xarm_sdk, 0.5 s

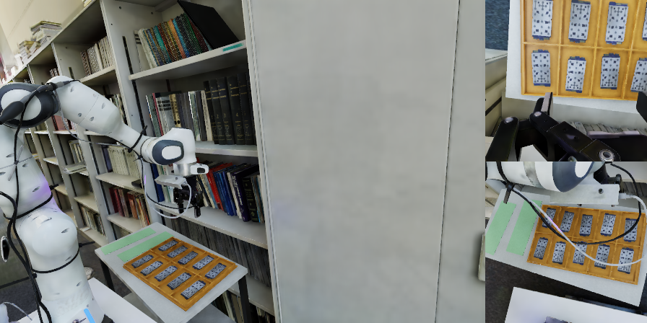R 413 -121 212, -11 1 -99, 6 100 1, 88. Camera -245 -837 643, 81 53 -25, 52 -84 -12
arm.set_servo_cartesian([413.2, -121.3, 212.2, 179.6, -6.2, 176.5])
arm.set_gripper_position(850)

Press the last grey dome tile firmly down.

arm.set_servo_cartesian([414.6, -100.3, 236.1, 180.4, -5.9, 175.2])
